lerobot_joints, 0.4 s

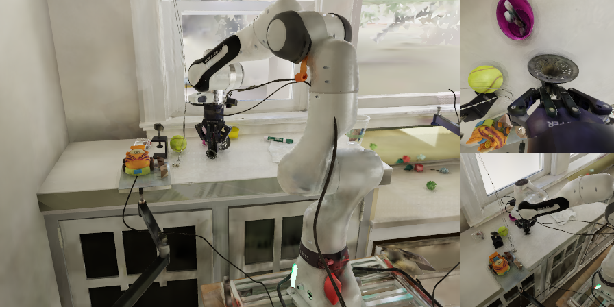R joints -5 6 23 -118 2 120 -132, 522 180 34, -9 6 -99, -50 -87 0, 23. Camera -773 439 523, 91 -23 -36, -24 -97 0
{"j1.pos": -4.8, "j2.pos": 5.5, "j3.pos": 22.8, "j4.pos": -117.5, "j5.pos": 1.6, "j6.pos": 119.9, "j7.pos": -131.9, "grip.pos": 27}

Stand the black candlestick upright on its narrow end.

{"j1.pos": -5.0, "j2.pos": 3.2, "j3.pos": 22.8, "j4.pos": -115.9, "j5.pos": 1.9, "j6.pos": 116.3, "j7.pos": -131.7, "grip.pos": 0}
